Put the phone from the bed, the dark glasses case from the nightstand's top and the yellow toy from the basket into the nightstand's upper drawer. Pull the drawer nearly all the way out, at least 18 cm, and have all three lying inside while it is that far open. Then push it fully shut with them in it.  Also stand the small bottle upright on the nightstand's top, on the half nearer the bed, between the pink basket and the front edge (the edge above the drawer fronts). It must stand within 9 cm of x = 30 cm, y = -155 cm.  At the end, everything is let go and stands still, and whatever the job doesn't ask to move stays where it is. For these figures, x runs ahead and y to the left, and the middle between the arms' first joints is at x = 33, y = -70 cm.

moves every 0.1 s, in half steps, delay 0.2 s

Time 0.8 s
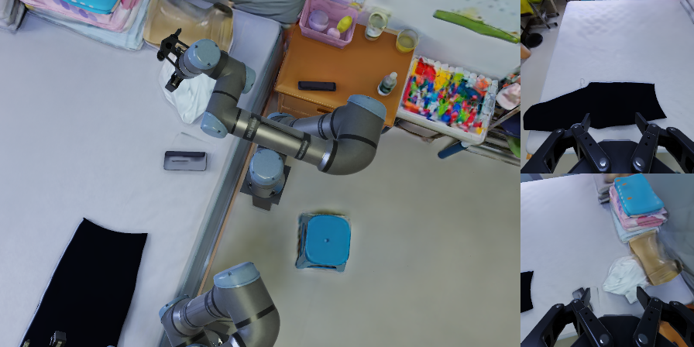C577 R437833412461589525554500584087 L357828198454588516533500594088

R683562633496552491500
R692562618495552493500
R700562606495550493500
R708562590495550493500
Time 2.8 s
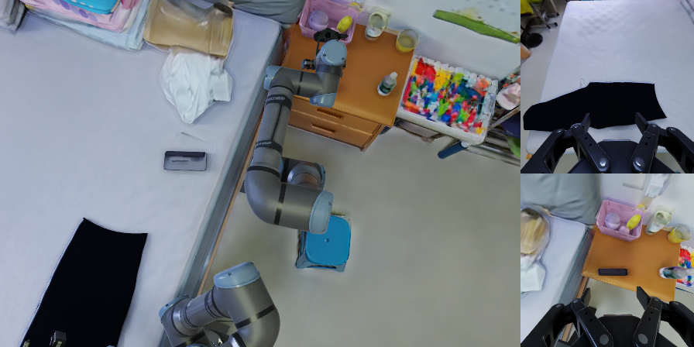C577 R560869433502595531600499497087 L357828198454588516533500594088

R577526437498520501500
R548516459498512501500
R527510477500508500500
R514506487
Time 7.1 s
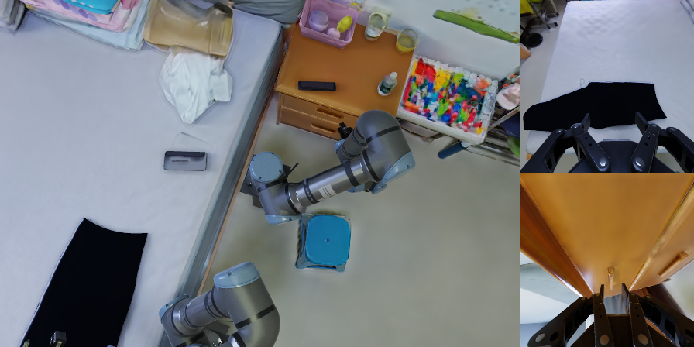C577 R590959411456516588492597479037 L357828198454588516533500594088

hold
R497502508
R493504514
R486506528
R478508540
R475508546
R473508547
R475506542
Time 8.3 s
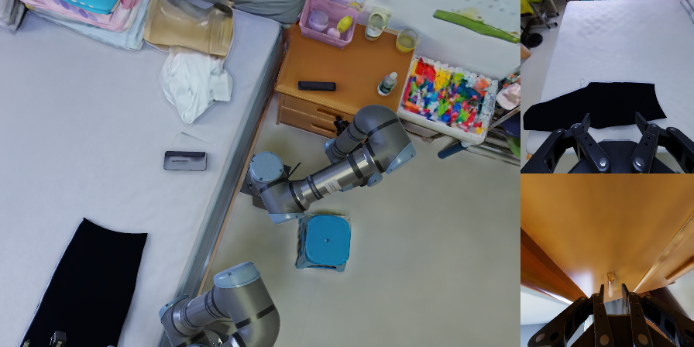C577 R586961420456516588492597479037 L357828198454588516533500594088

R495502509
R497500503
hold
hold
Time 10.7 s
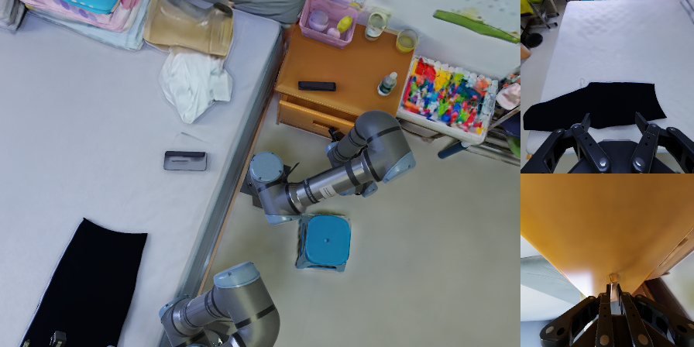C577 R579960407455516588493597479015 L357828198454588516533500594088

R473504420
R473504418
R472504416
R472504416
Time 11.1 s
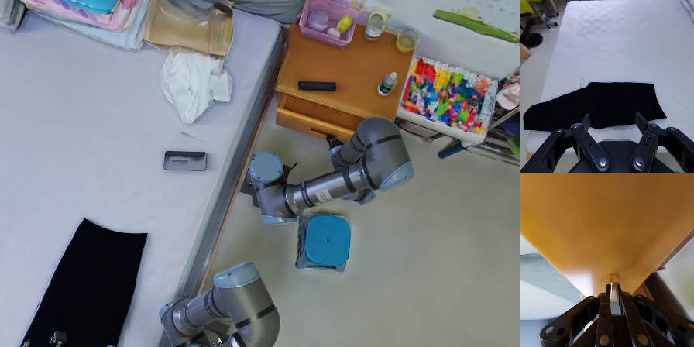C577 R576960397455516588493597479015 L357828198454588516533500594088

R472504416
R472504416
R473504418
R473504418
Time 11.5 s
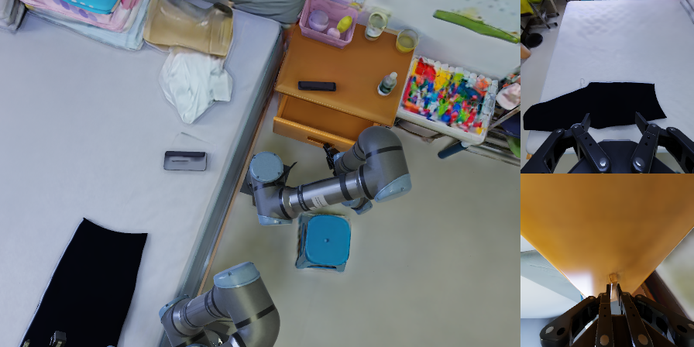C577 R573960388455516588493597479015 L357828198454588516533500594088

R476504425
R478504435
R482504449
R487504462
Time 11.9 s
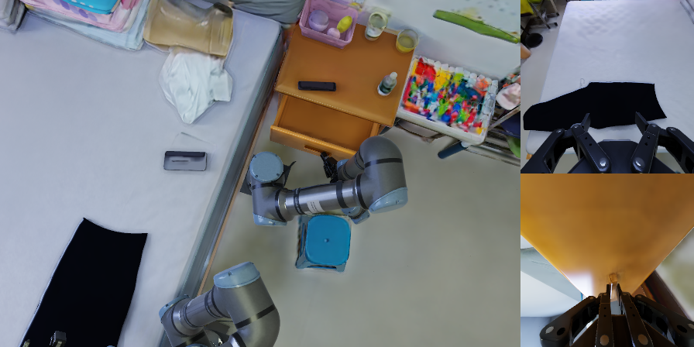C577 R570960379455516588493597479015 L357828198454588516533500594088

R491504475
R495504485
R498504490
R498504495
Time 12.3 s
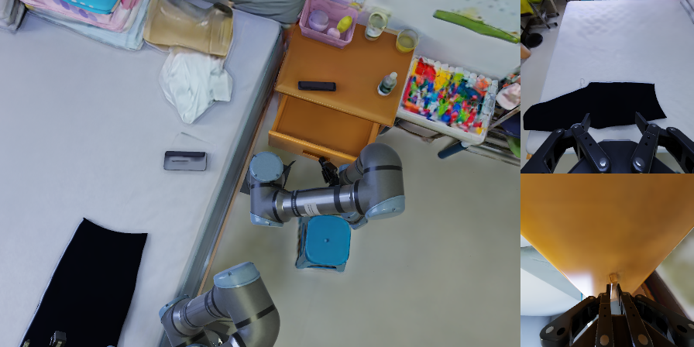C577 R568960374455516588493597479015 L357828198454588516533500594088

R498504496
R499504498
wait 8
R499504498500500500540
R499504498500500500540
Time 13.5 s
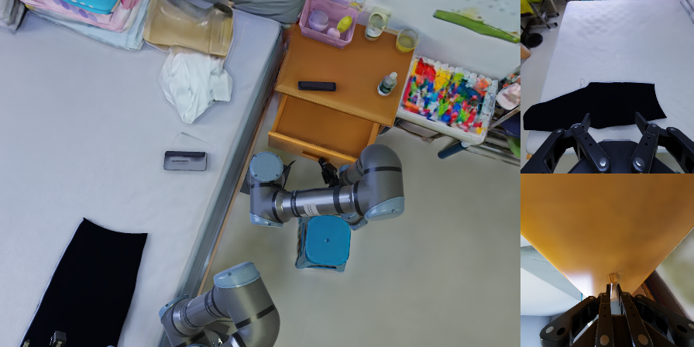C577 R568960373455516588493597479015 L357828198454588516533500594088

R505502487500500500540
R511500475500500500540
R523486459498494501540
R533474442496488500534
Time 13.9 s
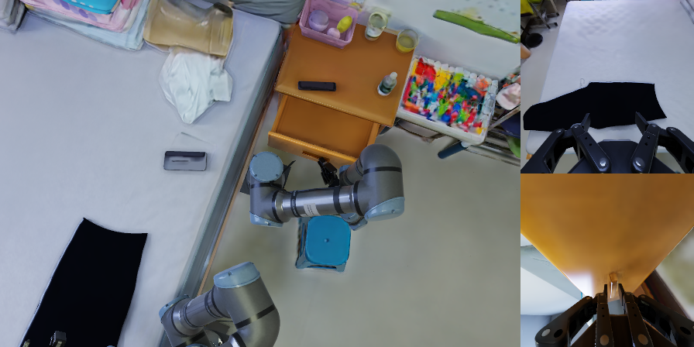C577 R568960373455516588493597479031 L357828198454588516533500594088

R528442450491468500520
R519414463488450499518
R508374479485426496509
R498344490481408491500
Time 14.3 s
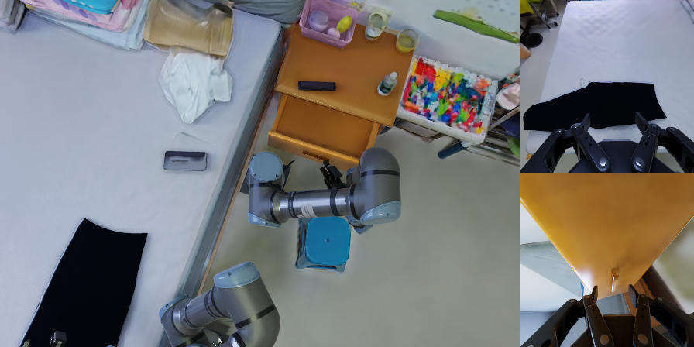C577 R570957367450517585494597477067 L357828198454588516533500594088

R495340509485400476500
R497344523489396461500
R501366541503398446500
R505388555511400436500
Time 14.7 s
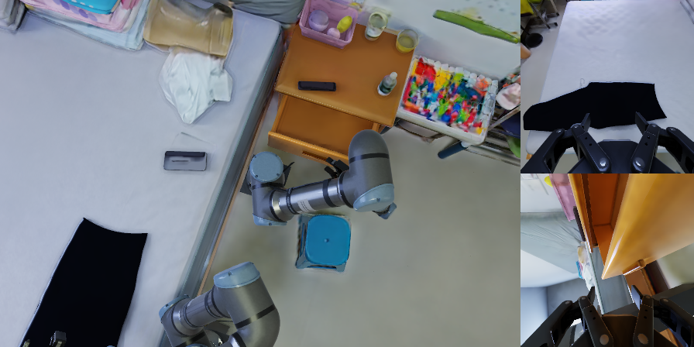C577 R570938366422525557510595471072 L357828198454588516533500594088

R508410567520402432500
R509426575526404430500
R513442584533404431500
R514454590535404432500
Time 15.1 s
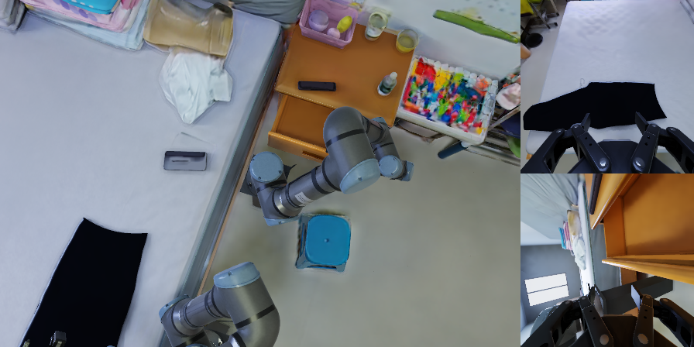C577 R570925371414542528539591484072 L357828198454588516533500594088

R516466600536404434500
R518472610539404435500
R517478624539404435500
R518482634542402436500
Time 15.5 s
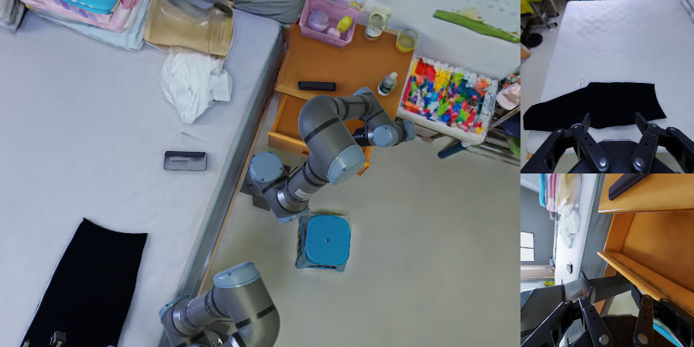C577 R571919381423564501563576517072 L357828198454588516533500594088

R513484647544402437500
R508486656545402439500
R498490669548404440500
R489494678548404441500
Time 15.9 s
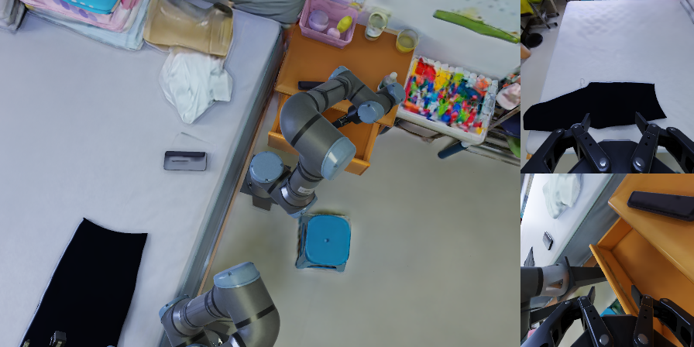C577 R573917396445582486565552555072 L357828198454588516533500594088

R473500687551404442500
R459506695554406443500
R446516690554412448500
R436526686552416451500
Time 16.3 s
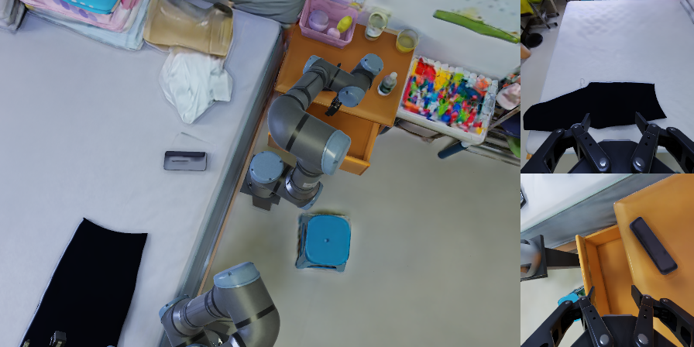C577 R572916416473595487544524586072 L357828198454588516533500594088

R443540648542436462500
R452552613532452473500
R469552573521472482500
R480548544511484491500
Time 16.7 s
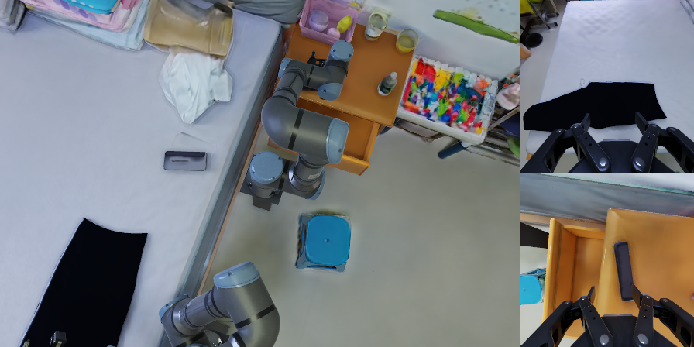C577 R565919437495600502514499599072 L357828198454588516533500594088

R492534526507494495500
R496522515
R498514510
R499508507
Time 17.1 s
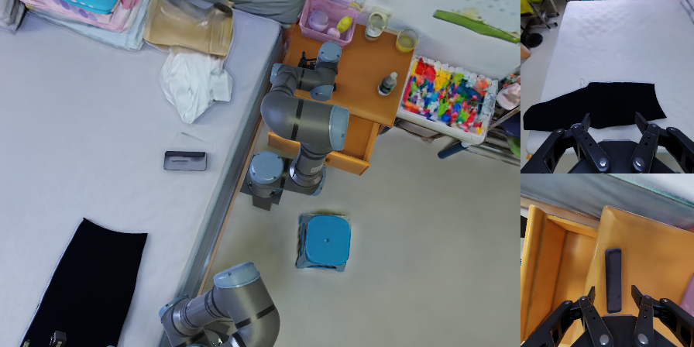C577 R562925443500600507504493600072 L357828198454588516533500594088

R501504506
R501502506
R502502504
R502500504
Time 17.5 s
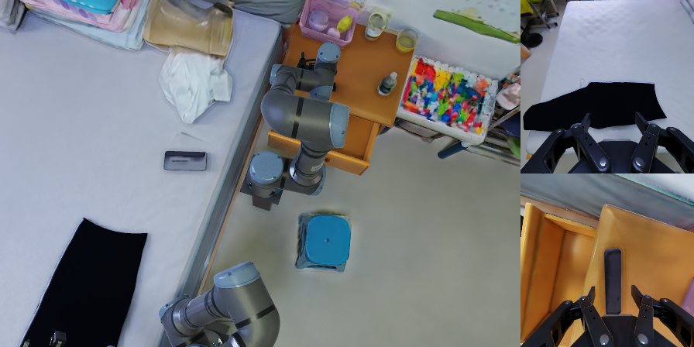C577 R562926444500600508503492600072 L357828198454588516533500594088

hold
hold
hold
hold
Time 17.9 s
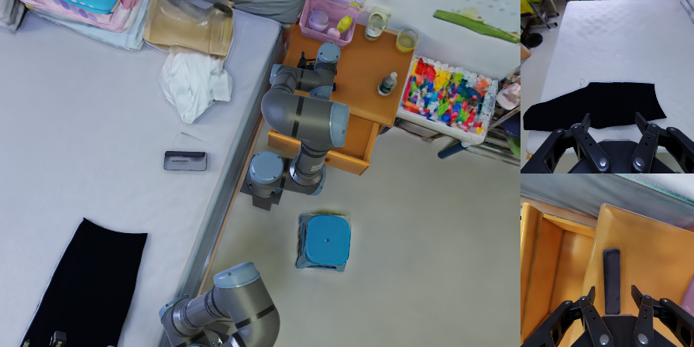C577 R562926444500600508504492600072 L357828198454588516533500594088

R500508500
R501516502
R499528503
R499538503
R498540501
R498538501
R498532501
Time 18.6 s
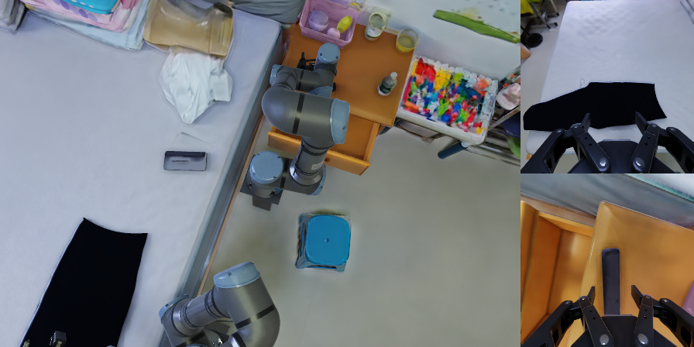C577 R562929445501600509504491600072 L357828198454588516533500594088

R497526499
R499518498
R499512498
R499506498
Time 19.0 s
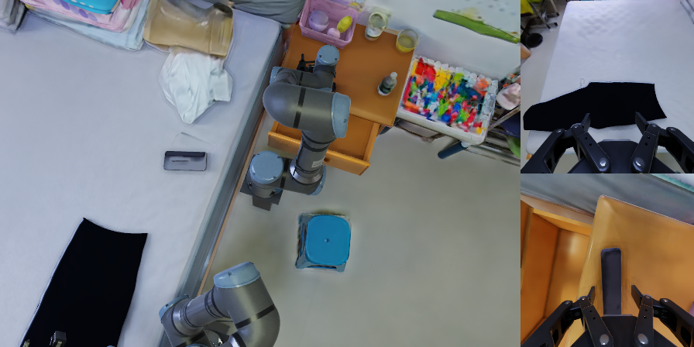C577 R562932445501600509504491600072 L357828198454588516533500594088

R499504498
R498502496
hold
hold
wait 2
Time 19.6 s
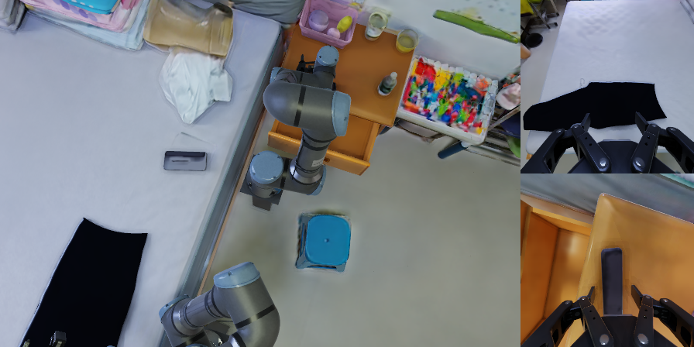C577 R562933445500600508504492600072 L357828198454588516533500594088

hold
hold
R501498502500500500460
R501498502500500500460
R501498502500500500460
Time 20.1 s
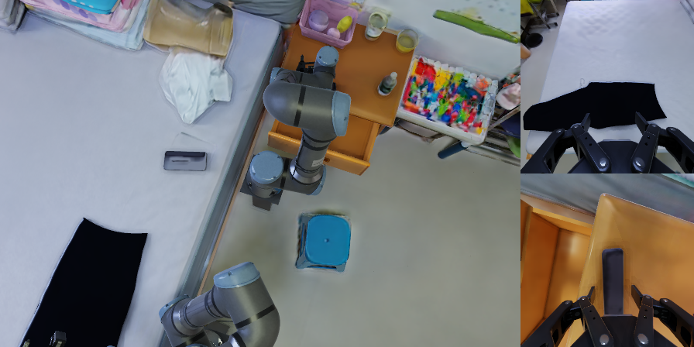C577 R562934445500600508504492600072 L357828198454588516533500594088

hold
R501498502500500500460
R501498502500500500460
R500490500500500500462
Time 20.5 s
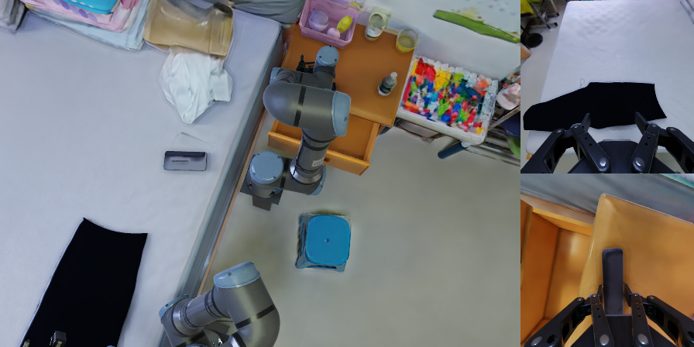C577 R562933445500600508504492600038 L357828198454588516533500594088

R499480498500500500462
R500454489502502499462
R497430479
R493430449504508498490
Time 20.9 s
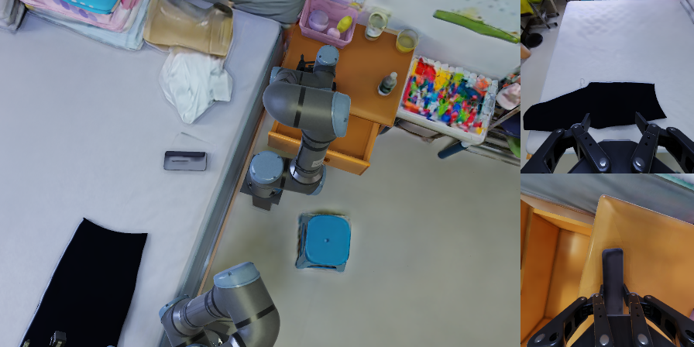C577 R562932445500600508504492600038 L357828198454588516533500594088

R486438419504514500490
R477466374506522499490
R471490340508528499490
R470522334511530500490
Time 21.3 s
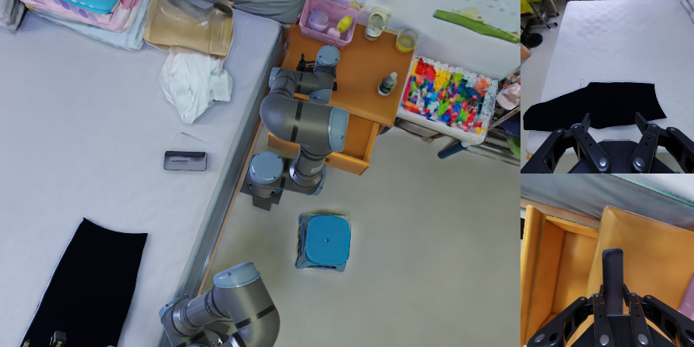C577 R561923439501599510508490599038 L357828198454588516533500594088

R471546336511528500490
R477562373508522499490
R483568407506516499490
R489560441502510499490
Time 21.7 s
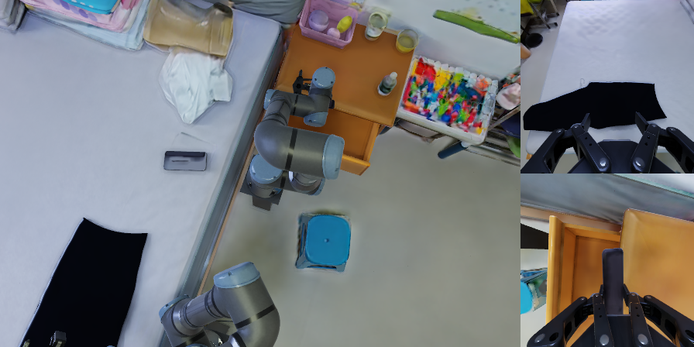C577 R558925422503599513518486597038 L357828198454588516533500594088

R494548466502506499490
R497534479
R497522488
R499514492
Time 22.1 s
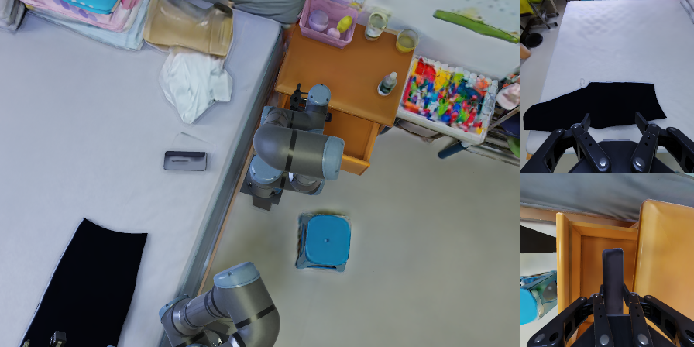C577 R556932413504599515523484596038 L357828198454588516533500594088

R498508495
R498506496
R498504496
R498502496
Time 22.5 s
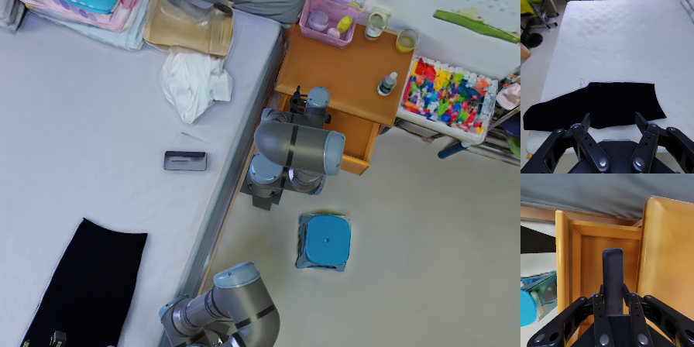C577 R556934412504599516523484596038 L357828198454588516533500594088

hold
hold
hold
hold
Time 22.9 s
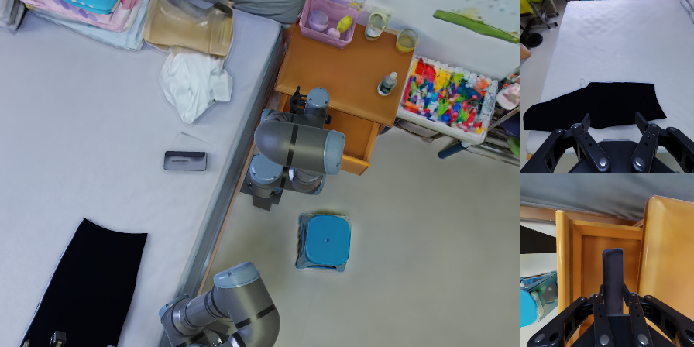C577 R556934412504599515523484596038 L357828198454588516533500594088

hold
R501508502
R501516502
R501540502504500500490
R501562502506500499490
R501586502510500498490
R503604501510500498490
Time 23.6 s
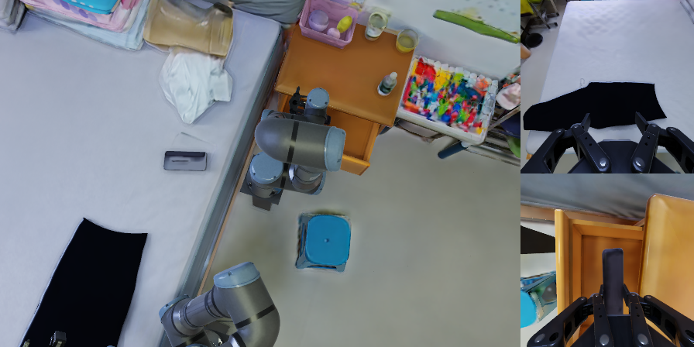C577 R556936412504599516523484596038 L357828198454588516533500594088

R503614501512500497490
R503618501512500497490
R503622503514500496490
R502624505514500496490
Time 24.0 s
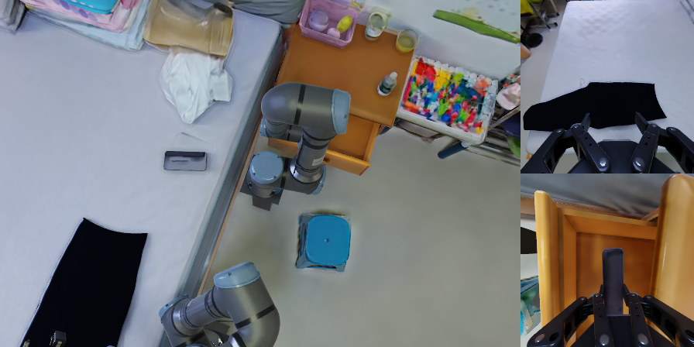C577 R556947413505598520523480595038 L357828198454588516533500594088

R507620516512500497490
R509616526512500497490
R512602536510500498490
R515592539508500499490
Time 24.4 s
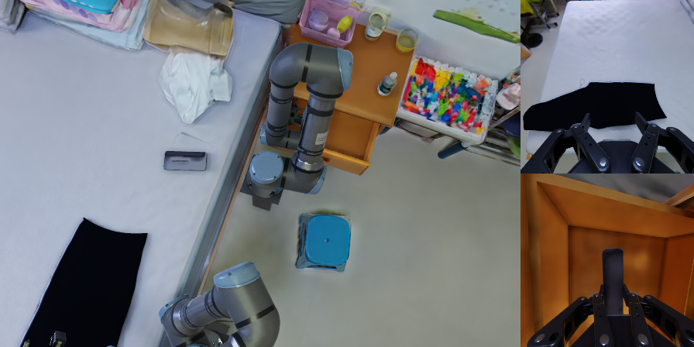C577 R557962414506597525523474594038 L357828198454588516533500594088

R514576536506500499490
R513562534
R509546526
R507534521
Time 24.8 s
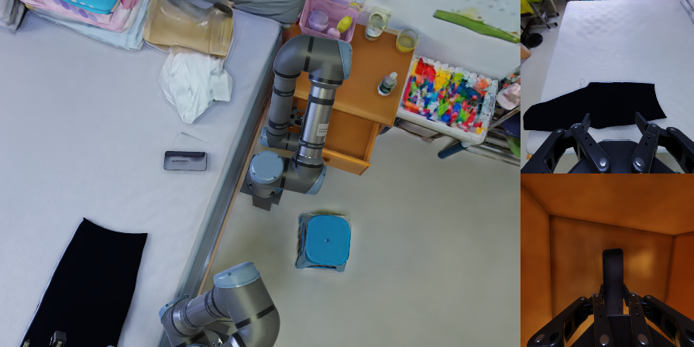C577 R558973418507596528523471593038 L357828198454588516533500594088

R506522513
R503514507
R502508504
R501504502
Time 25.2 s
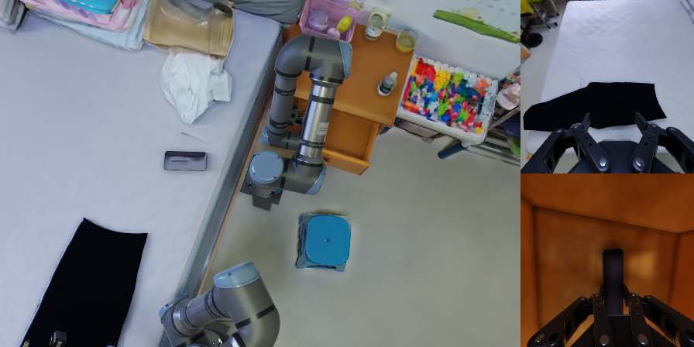C577 R559978421507595529523470593038 L357828198454588516533500594088

hold
hold
hold
R500502500502500499514
R500500500502500499513
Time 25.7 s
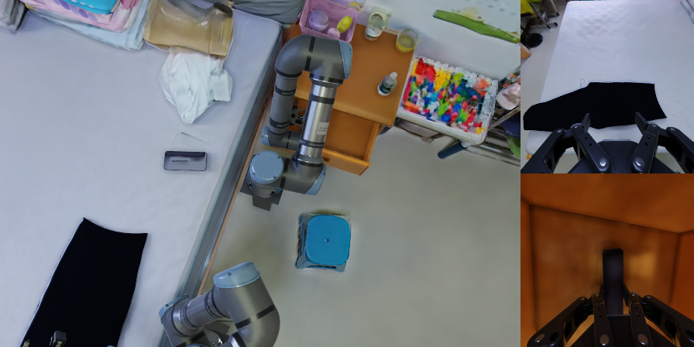C577 R559978421507595529523470593038 L357828198454588516533500594088

R499490494500500500513
R496482486500500500513
R491454469496500502512
R484426454494500501500
